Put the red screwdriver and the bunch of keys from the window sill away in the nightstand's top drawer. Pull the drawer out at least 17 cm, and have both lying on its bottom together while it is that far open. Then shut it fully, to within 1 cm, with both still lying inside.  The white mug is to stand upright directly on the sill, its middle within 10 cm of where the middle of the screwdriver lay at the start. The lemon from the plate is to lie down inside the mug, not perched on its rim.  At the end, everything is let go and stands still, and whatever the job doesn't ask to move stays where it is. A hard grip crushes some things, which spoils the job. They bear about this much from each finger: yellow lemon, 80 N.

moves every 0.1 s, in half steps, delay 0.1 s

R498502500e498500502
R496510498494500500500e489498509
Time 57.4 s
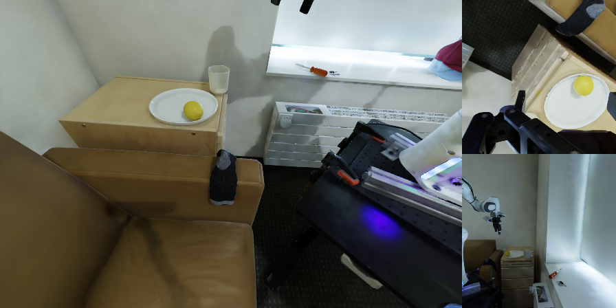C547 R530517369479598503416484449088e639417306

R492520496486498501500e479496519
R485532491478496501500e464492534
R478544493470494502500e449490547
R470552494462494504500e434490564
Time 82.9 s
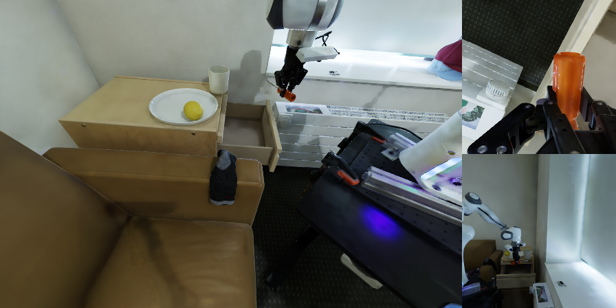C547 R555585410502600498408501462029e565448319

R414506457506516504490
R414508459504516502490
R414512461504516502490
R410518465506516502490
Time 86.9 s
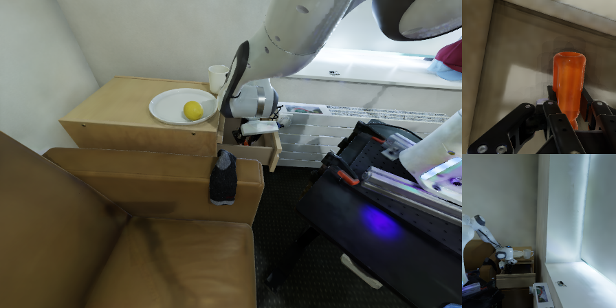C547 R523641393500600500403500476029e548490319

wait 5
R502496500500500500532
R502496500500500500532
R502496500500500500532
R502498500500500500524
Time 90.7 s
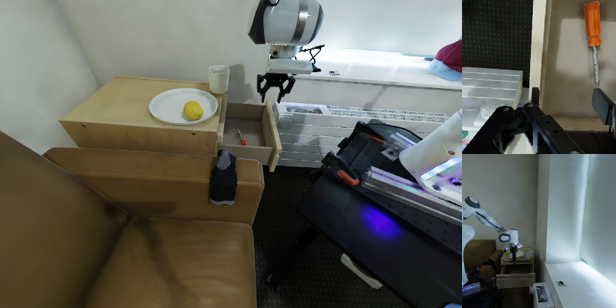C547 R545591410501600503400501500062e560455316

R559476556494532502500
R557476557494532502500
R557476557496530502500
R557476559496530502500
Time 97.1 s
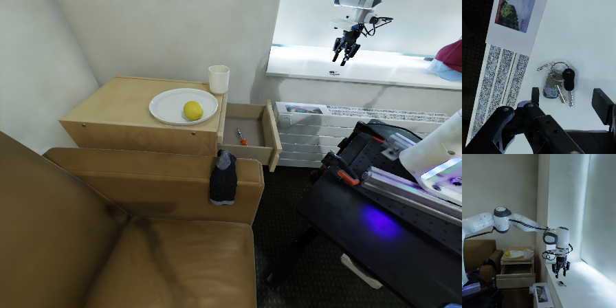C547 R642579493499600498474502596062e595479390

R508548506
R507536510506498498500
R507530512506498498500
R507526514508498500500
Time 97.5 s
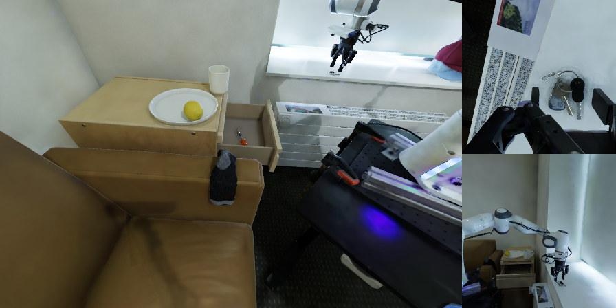C547 R642584492500600497473503596062e594482390

R507526516508498500500
R507522516508498500500
R507522514506498500500
R507522514506498500500
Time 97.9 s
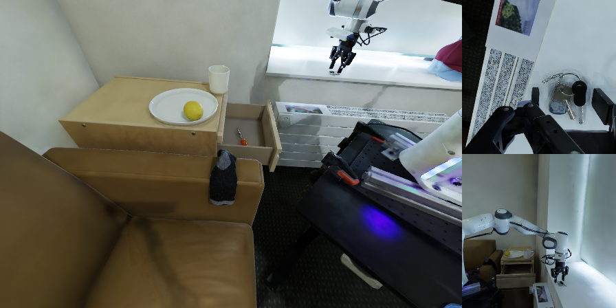C547 R642586492500600497474503596062e594483391

R507522516508498500500
R507522518508498500500
R507520518508498500500
R507516516506498500500
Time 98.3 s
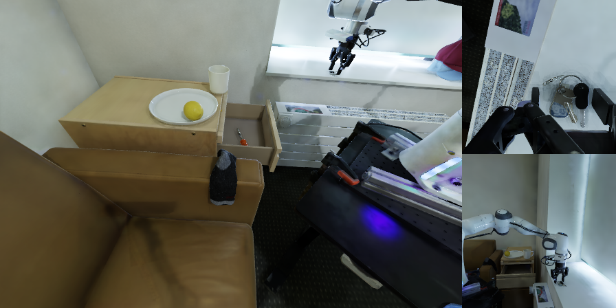C547 R642588492500600497474503596062e594483391

R507512516506498500500
R507510518506498500500
R507510518506498500500
R507510518506498500500
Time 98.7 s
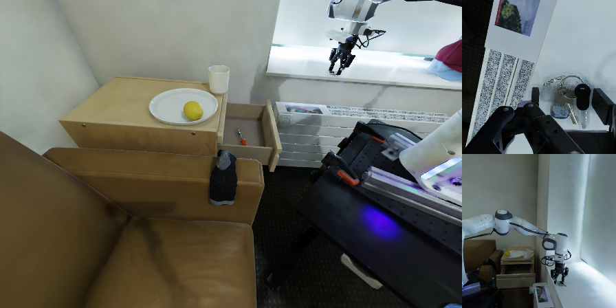C547 R642588492500600497474503597062e594484391

R507510516506498500500
R505508510
R502506506
hold
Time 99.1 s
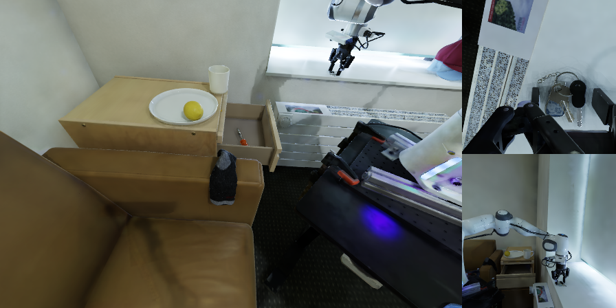C547 R643590494500600500473500596062e595485391

hold
hold
hold
hold
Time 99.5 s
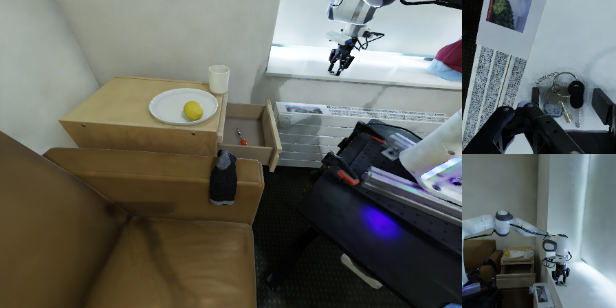C547 R643590494500600500473500596062e595485391

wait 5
R500498498500500500460
R500498498500500500460
R500498498500500500460
R498494496500500500460
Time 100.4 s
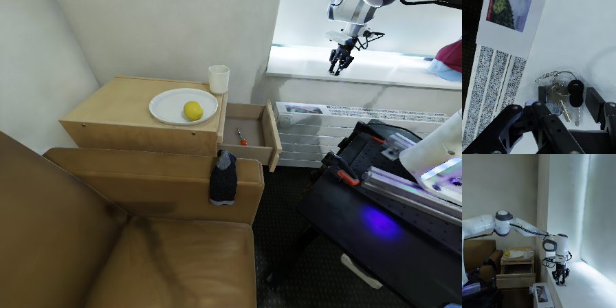C547 R643589495500600500473500596040e595485391

R496496492498500500460
R497500490498500500461
R497500490498500500461
R497500490498500500461
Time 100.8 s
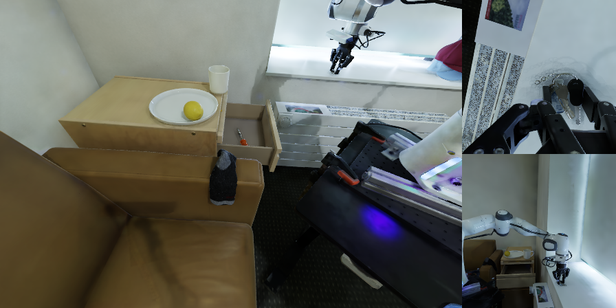C547 R643588495500600501473499596039e595484391

R497500490
R497500490
R497500490
R497500490
R497474490
R497448490
R498408492
R500376492
R500396494
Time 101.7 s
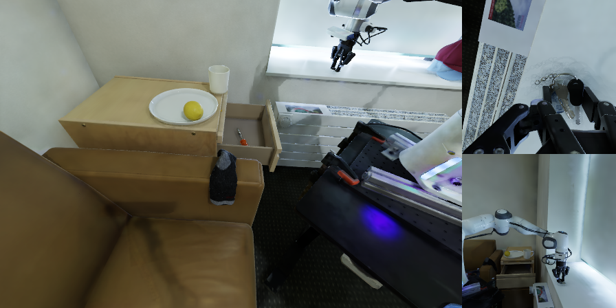C547 R643581495502600501472500596039e594481390

R498428492
R501466490
R505486490
R504494492
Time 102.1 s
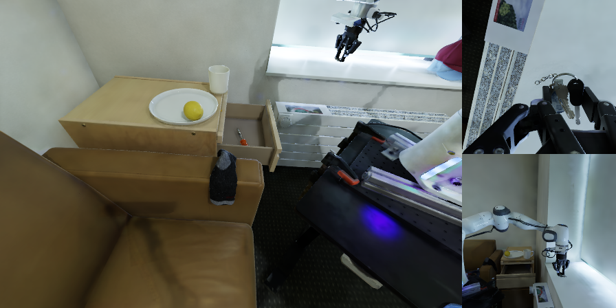C547 R642573494500600501473499596039e593476388

R502492494
R500490498
R500490500
R500490502
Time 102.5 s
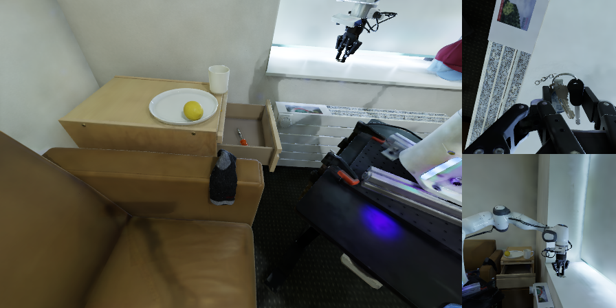C547 R643573493501600500472500596039e593476388

R500492502
R500494502
hold
hold
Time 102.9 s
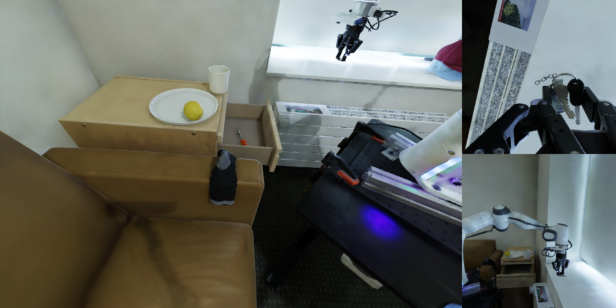C547 R642571493500600500472500596039e593476388

hold
hold
hold
hold
hold
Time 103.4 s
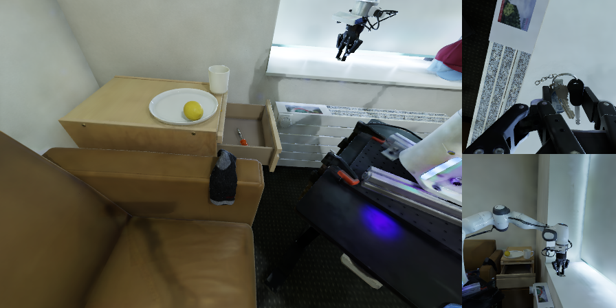C547 R642571493500600500473500596039e592475387

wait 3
R477502485500492500490
R454502469500484502490
R431502452502478502490
R419500439502474502490
R420496435504472502490
R426494433506472502490
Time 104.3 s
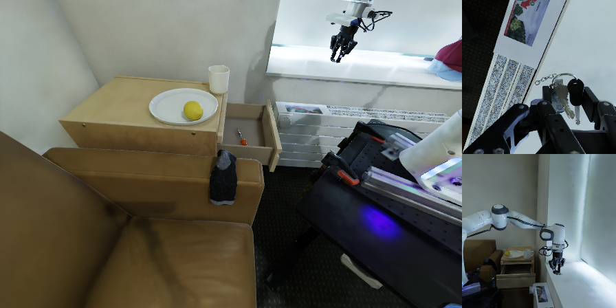C547 R630573487499600498463502593039e586473383

R432492434506472502490
R434492434508472502490
R434492434508472502490
R434490436508472504490
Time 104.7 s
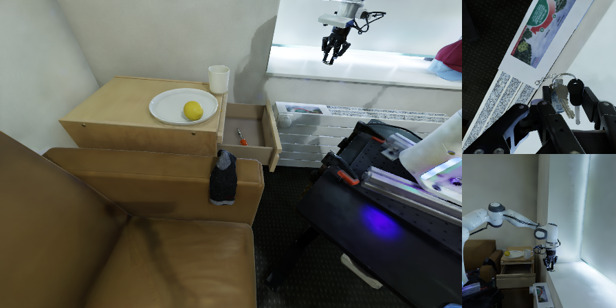C547 R618573478499600498451501587039e578468374

R434490436508472504490
R433490440508474504490
R435488440508474504490
R433488442510474505490
